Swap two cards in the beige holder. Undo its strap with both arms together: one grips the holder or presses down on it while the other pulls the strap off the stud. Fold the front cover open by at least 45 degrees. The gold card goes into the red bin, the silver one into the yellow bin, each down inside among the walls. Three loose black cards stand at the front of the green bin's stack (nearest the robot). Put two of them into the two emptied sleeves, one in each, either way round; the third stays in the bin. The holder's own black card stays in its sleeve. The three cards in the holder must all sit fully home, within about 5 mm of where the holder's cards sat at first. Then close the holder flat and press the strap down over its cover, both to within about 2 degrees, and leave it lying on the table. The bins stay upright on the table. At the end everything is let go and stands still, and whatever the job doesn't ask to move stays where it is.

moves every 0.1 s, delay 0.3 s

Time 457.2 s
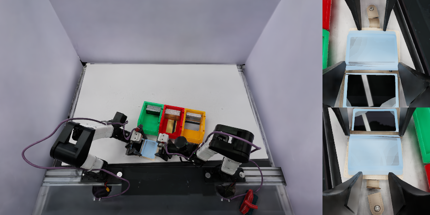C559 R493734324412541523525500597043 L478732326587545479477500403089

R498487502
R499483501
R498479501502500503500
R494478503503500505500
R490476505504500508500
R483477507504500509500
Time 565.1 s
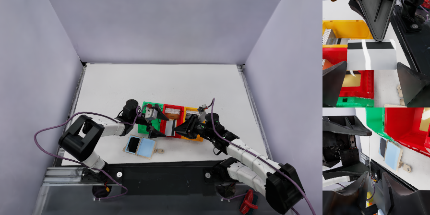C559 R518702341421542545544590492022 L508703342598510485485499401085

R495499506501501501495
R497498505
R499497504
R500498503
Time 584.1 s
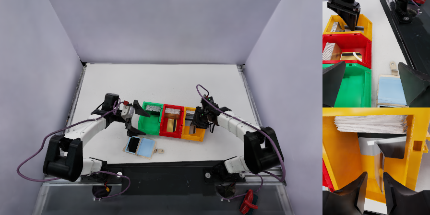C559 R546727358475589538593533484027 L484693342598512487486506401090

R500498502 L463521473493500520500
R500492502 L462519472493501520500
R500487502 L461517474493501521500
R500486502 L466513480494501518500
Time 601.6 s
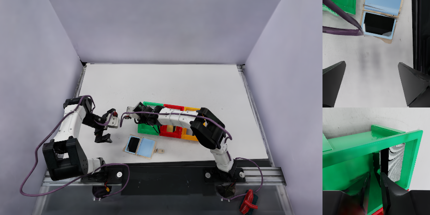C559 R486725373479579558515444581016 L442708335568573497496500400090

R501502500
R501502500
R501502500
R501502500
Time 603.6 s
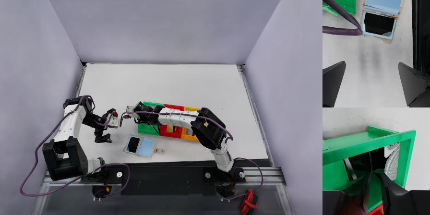C559 R486724374479578559514442580016 L442708335568573497496500400090

R499501507
R498501507
R498502507
R499502507
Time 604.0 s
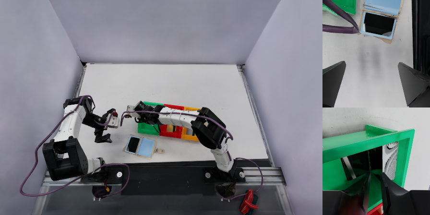C559 R487724375479577560514442580016 L442708335568573497496500400090

R498502507
R499502507
R498502507
R498502506
R497503504
R498506500
R499507498
R499504498
hold
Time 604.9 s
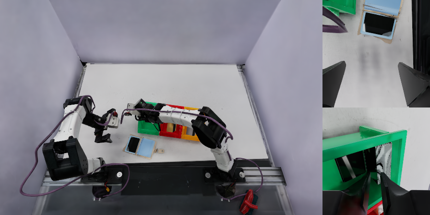C559 R487723377478577560516442580016 L442708335568573497496500400090

hold
hold
R499502495495500502495
R498503492491500503495
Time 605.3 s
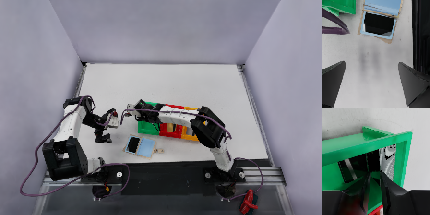C559 R486725376478578559515443581016 L442708335568573497496500400090

R498508490486499505494
R500513489482500505495
R504520491479500505495
R505523492479500504500
R505519491483500503500
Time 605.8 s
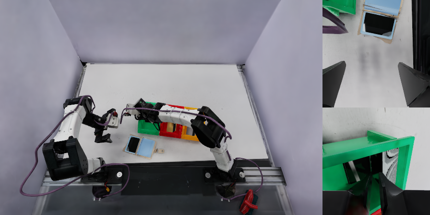C559 R484725375473581552516450585007 L442708335568573497496500400090

R504516491485500503496
R502512490487500503500
R501511492488500503500
R502511494491501502500
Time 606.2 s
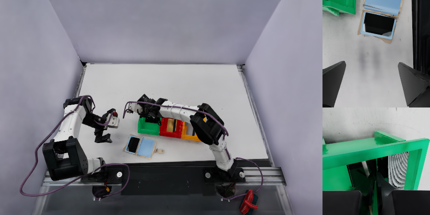C559 R486730376471586541517463591001 L442708335568573497496500400090

R504511494493501500500
R503510494495501500506
R503509494496501499500
R503508495496501499500
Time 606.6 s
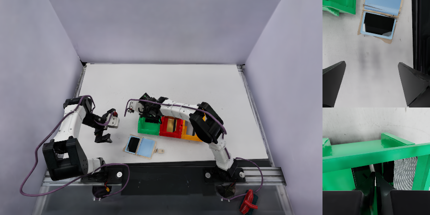C559 R485733375467588534518471594000 L442708335568573497496500400090

R504507495497502499500
R503506495497502500500
R503504496497502500500
R503504496497502500500
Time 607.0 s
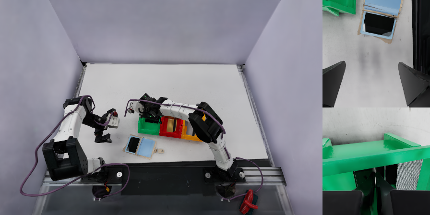C559 R485734374467589532517472594000 L442708335568573497496500400090

R503504496
R503504496
R504503497
R504503498
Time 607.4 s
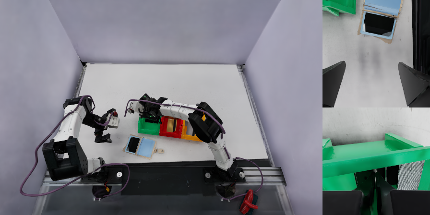C559 R485734374467589532518473595000 L442708335568573497496500400090

R504503498
R504503498
R504503497
R503502497
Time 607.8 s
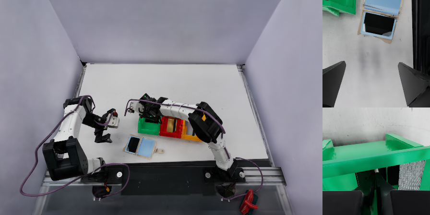C559 R485735374467589531519474595000 L442708335568573497496500400090

R502501498
hold
hold
hold
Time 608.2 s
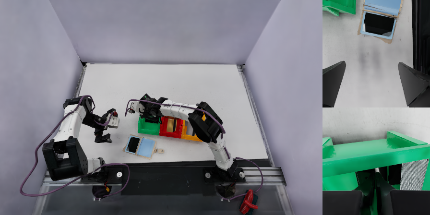C559 R486735374468590531519475595000 L442708335568573497496500400090

hold
R499500501
R499502501
R499503501
R499504501
R499504501
R499504501
R499504501
R499504501
R498503501
R498501502
R498501502
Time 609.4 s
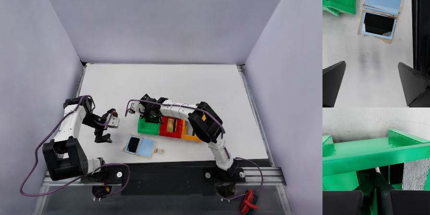C559 R487736373469590530519475595000 L442708335568573497496500400090

R498501501
hold
hold
hold
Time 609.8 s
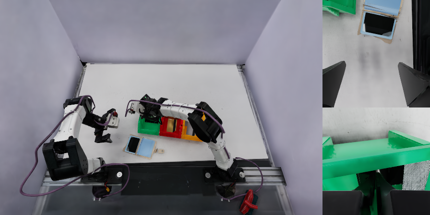C559 R486736373468590530519475595000 L442708335568573497496500400090

hold
hold
R500502500
R501502500
R500502500
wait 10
R500501498
R500501497
R500501496
R501501495
R501501494
R501501492
R501501491
R500501489
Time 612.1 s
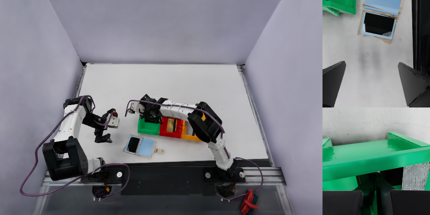C559 R486736374468589531519474595000 L442708335568573497496500400090

R500501489
R500501489
R501501489
R501501489
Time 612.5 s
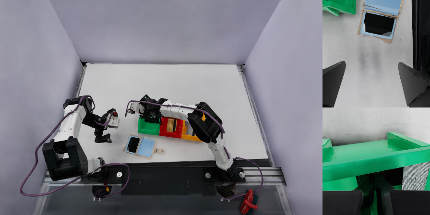C559 R486736374468589532520473594000 L442708335568573497496500400090

R500501489
R500501489
R500501489
R500501489
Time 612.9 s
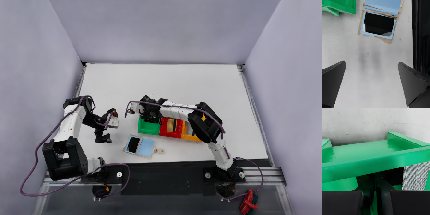C559 R486736374468589533520473594000 L442708335568573497496500400090

R501500489
R501499489
R501499489
R501498489
R501498489
R502498489
R501498489
R501498489
R501498489
R501498489
R501498489
R501498489
R501498489
R501497489
R501497489
R501497489
R501497489
R501493489
R501492489
R501491489
R501490489
R501490489
R501489489
R501488488
R501487488
R501487487
R501486486
R501485486
R501485485
R501484485
R501484484
R500484484
R500484483
R501484483
R501484484
R501483484
R501483484
R500500500500500500500
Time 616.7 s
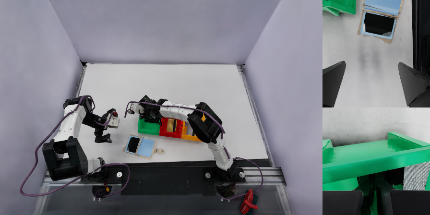C559 R486736373468589533520472594000 L442708335568573497496500400090

R500500500500500500500
R500500507
R500500507
R500500507
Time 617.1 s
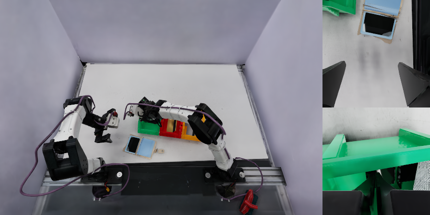C559 R486736369470591530519475595000 L442708335568573497496500400090

R500500507
R500500507
R500500507
R500500507
R500500507
R499500506
R498499505
R498500504
R499500504
R500500503
R500501502
hold
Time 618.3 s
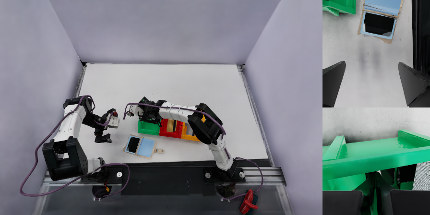C559 R485736369469590530519475595000 L442708335568573497496500400090

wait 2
R501501504
R502500508
R503500511
R502499513500499501500
R500498513
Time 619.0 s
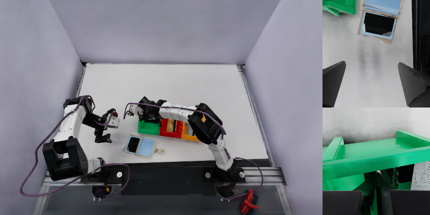C559 R485736370469590531519474595000 L442708335568573497496500400090

R498497511
R496498510
R495498509
R495498506
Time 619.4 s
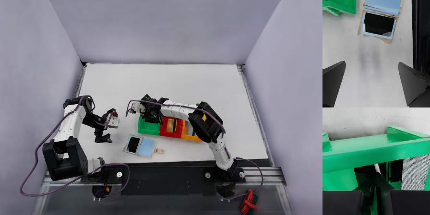C559 R488736374470590531520474594000 L442708335568573497496500400090

R496498506
R497499506
R496499505
R497499503
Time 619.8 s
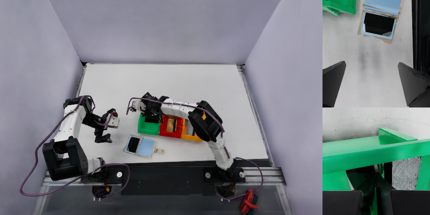C559 R488736377469590532520473594000 L442708335568573497496500400090

R497499500
R496499500
R497499500
R497498500
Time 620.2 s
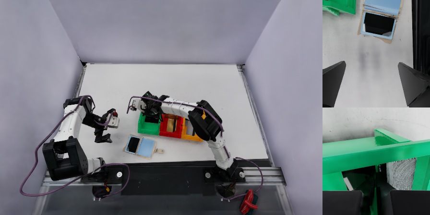C559 R488736378469589532520473594000 L442708335568573497496500400090

R497499500
hold
hold
hold
hold
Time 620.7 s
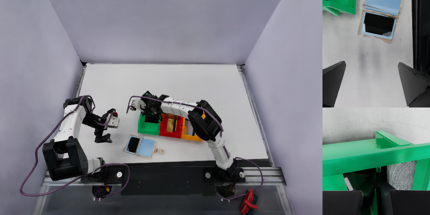C559 R487736378468590531519475595000 L442708335568573497496500400090

R500500499
R500500498
R500500497
R500500496
R499501495
R499501494
R500501494
R501502494
R501502494
R501502494
R501502494
R501502494
R501501495
R500501495
R500501494
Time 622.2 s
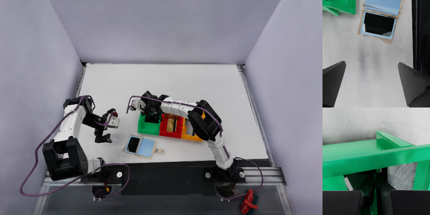C559 R487736378468590531519475595000 L442708335568573497496500400090

R501501495
R501501495
R501501495
R501501495
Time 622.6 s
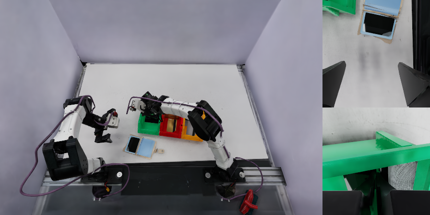C559 R487736378468589532519473594000 L442708335568573497496500400090

R501501496
R501501496
R501501496
R501501496
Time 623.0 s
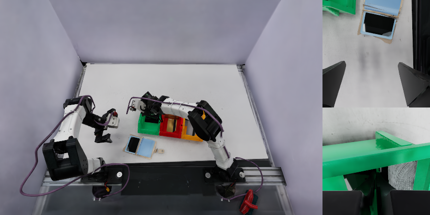C559 R487736378468589532520473594000 L442708335568573497496500400090

R501501497
R502501497
R502500498
R501500499
hold
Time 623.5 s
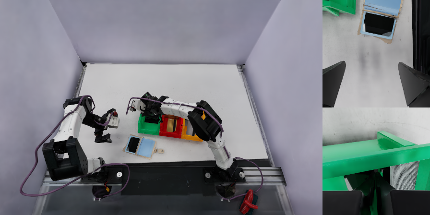C559 R487736377468589532520473594000 L442708335568573497496500400090

R500500499
R500500498
R499500497
R499500496
R499500495
R499500495
R499500496
R499500497
R499500497
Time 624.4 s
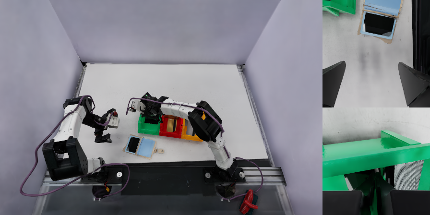C559 R487736376468590531519474595000 L442708335568573497496500400090

R499500497
hold
hold
R499500502
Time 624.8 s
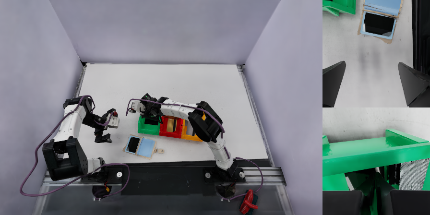C559 R487736374468590530519475595000 L442708335568573497496500400090

R499500502
R499500502
R499500503
R499500503
R499500503
R499500503
R499500503
R499500503
R499500503
